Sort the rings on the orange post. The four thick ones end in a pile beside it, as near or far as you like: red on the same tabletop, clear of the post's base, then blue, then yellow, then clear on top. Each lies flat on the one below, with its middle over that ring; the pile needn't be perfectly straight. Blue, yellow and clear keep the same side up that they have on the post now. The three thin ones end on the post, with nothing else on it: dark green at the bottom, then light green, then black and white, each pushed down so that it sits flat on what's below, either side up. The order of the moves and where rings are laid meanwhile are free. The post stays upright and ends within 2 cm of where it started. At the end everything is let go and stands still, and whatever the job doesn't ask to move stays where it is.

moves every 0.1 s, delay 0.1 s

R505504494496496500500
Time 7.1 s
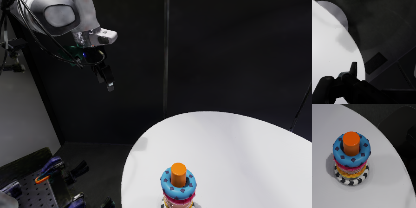C528 R449561398508598517436492576088e373457300

R510508488492492500500
R519513479486487500500
R523515475483484500500
R524516472482483499500
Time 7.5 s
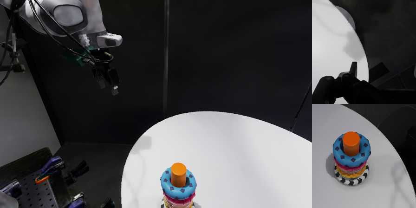C528 R454566391506600504425502566088e376457303

R524516474482482499500
R523516473482482499500
R524516473482483500500
R524516473482483500500
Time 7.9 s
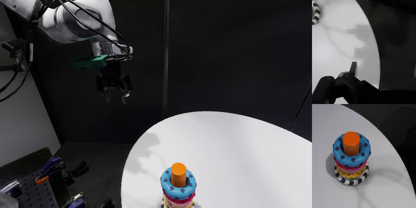C528 R463573379509597479411517542088e384457311

R524516473482483499500
R524516474482482499500
R524516473482482499500
R525516473482483499500
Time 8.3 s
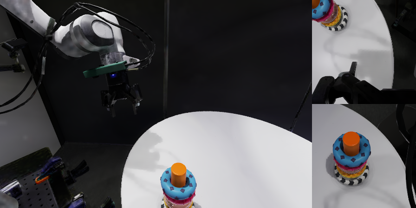C528 R472580368518589458404524511088e392458318

R525516473482483499500
R525516473482482499500
R525516473482482499500
R524516473482482499500
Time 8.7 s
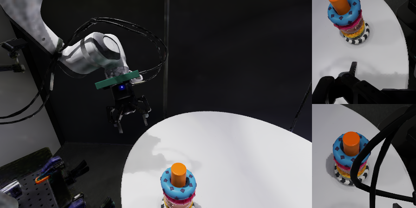C528 R482587356531575442405524480088e400461324

R524516474482482499500
R524516474483482499500
R524517473483482499500
R525517473483482499500
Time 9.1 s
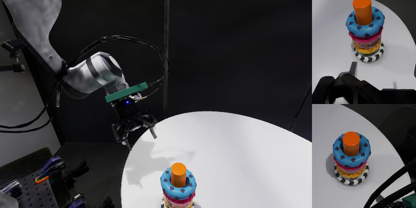C528 R491593345548559435415515450088e407464329

R525517474483482499500
R520513480486486499500
R515510485490490499500
R508503494495495499500
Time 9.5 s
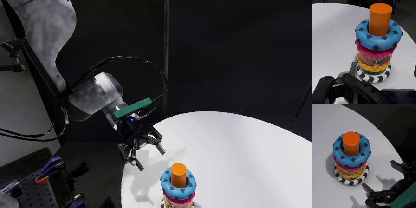C528 R500600335563544436428501431088e413468333

R503501499
hold
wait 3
R505501497500503500500
R510504494500506500500
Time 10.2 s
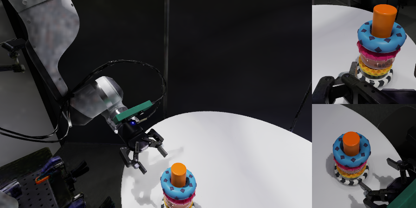C528 R502600334565541436430500429088e416470334

R519509488500512501500
R524513486500516501500
R522512485500511501500
R517512487499503500500
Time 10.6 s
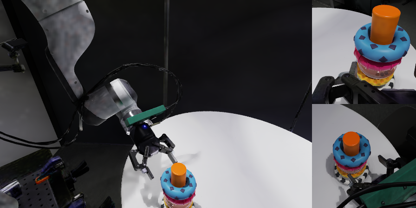C528 R509603329553542426419500442088e422474336

R508508487
R507506490
R505503496
R502502500
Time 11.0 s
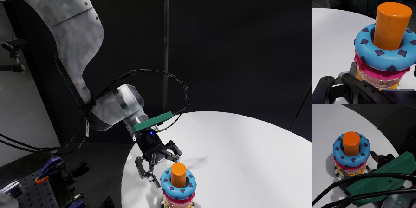C528 R512606324552541425418500443088e425477337

R500501501501500500482
R500501501501500500482
R500501500500500501485
R500501500500500501490
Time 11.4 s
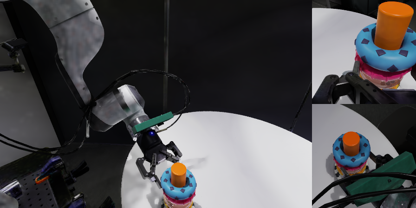C528 R513606324553541426418500442081e426477337

R500501500500500500490
R500501500500500500490
hold
R500492500
R499484500
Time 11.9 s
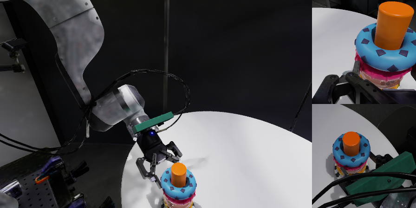C528 R513606324552541425418500442081e425476336

R498465500
R497453499
R497447500
R496448500
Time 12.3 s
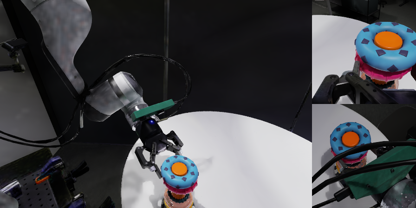C528 R513592324552542426418500442081e418470331

R500453502
R504456504
R520472509
R534485514
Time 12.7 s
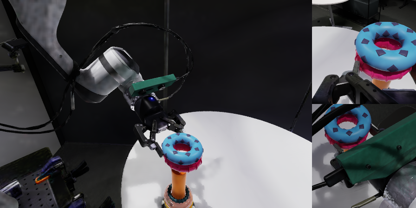C528 R514574326553542426419500442080e410464325

R549497519
R554500522
R552507522
R547514520
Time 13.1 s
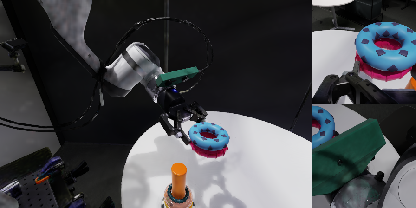C528 R533572333553541426419500442080e419471331

R533532514
R523543509
R509553504
R505554502
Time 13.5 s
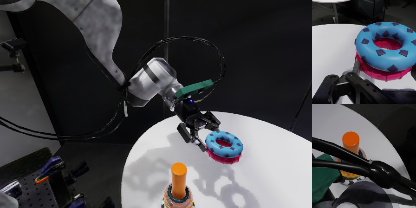C528 R545587338552542426418499442080e431483339

R502554501
R502554501
R502553501
R502553501
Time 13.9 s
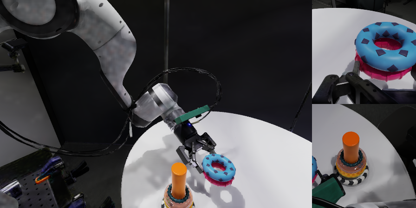C528 R545611338552542426418499443080e439496345

R503541501
R503531502
R503517502
R502512502
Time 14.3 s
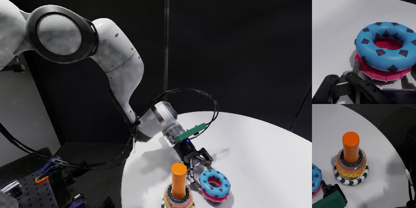C528 R545628338552542425418499442080e444508348

R501504501500500499514
R501499501500500499508
R500498500500500500508
hold
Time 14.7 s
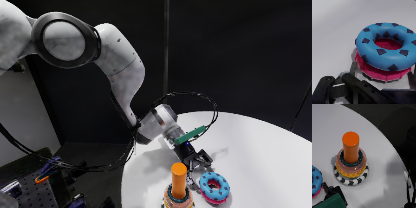C528 R546631338552542426418500443088e445511349

hold
hold
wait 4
R495497507
R491493514
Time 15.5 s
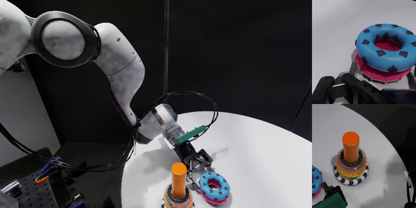C528 R546630339552542426418500443088e444510349

R480484526
R473479531
R464478519
R460481504
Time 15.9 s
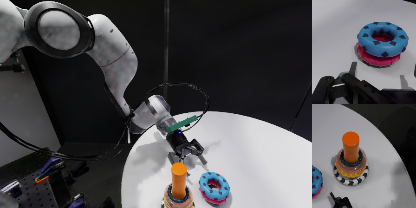C528 R537624349552542426418500442088e439504352

R455487479
R454488468
R456490464
R460490467
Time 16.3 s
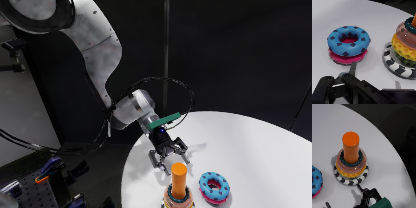C528 R519618341551541425418499443088e432491349

R472492478
R480495485
R494498495
hold
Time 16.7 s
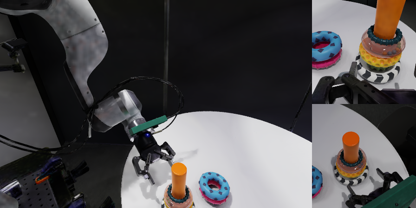C528 R507615332552542425418499443088e427483345

R503500501
hold
hold
hold
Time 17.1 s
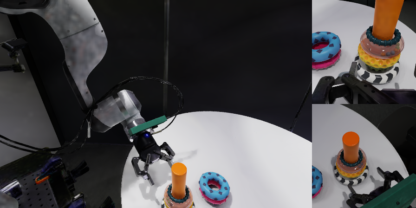C528 R508615332552542425418499443088e426483345

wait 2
R505504493
R510508486
R516513478
R519515476
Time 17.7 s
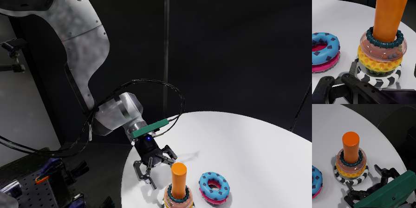C528 R510617328552541425418500443088e428484345

R515511481
R510508488
R504502497
hold
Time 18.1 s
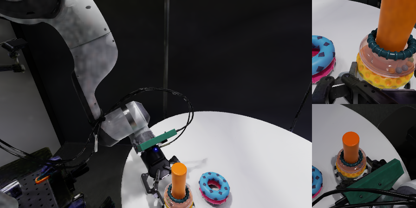C528 R516621321552542425418500443088e432487344

R500500501500500500478
R499500501500500500478
R499500501500500500481
R499500500500500500481
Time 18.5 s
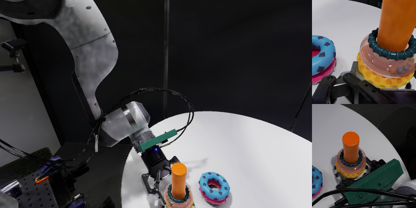C528 R516621321552542426418500442085e432487343

R499500500500500500481
hold
R499491500
R499482500
R499463499
R498452499
R497446498
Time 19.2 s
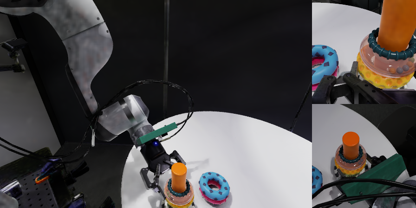C528 R516612321552542426418500442085e428481340

R497446499
R497447498
R497446499
R500450500
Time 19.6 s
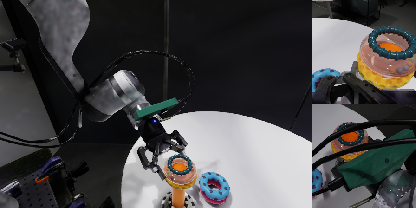C528 R515590321553542426418500442085e417469331

R504453501
R520470507
R533483513
R549497519
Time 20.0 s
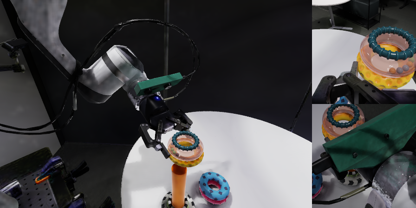C528 R520573323553542426418500442085e410465325

R556501521
R555509521
R550516519
R533536513
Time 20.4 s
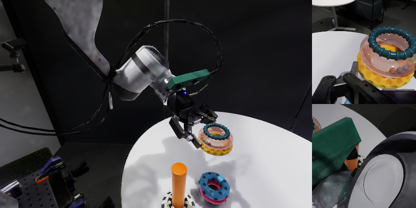C528 R540575332552542426418500442085e422474334

R522547508
R508556503
R505556501
R503553500
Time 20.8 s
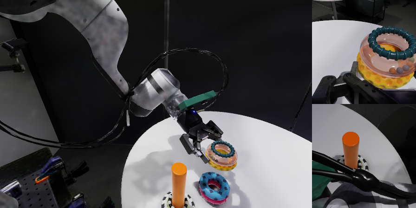C528 R547596335552542425418499443085e434488342

R504550499
R504535500
R504524500
R503508500
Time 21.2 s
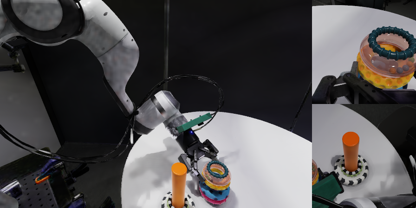C528 R547615334552542425418499443085e440499347

R503501500
R502498499
R502498499
R501498499
R501498499
hold
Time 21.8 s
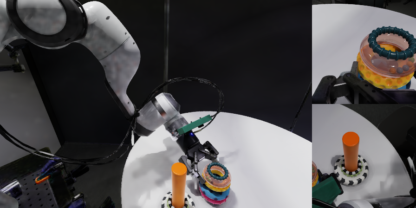C528 R548616335552542425418500443085e441500347

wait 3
R500503500
R500507500
R500509500
R501509501
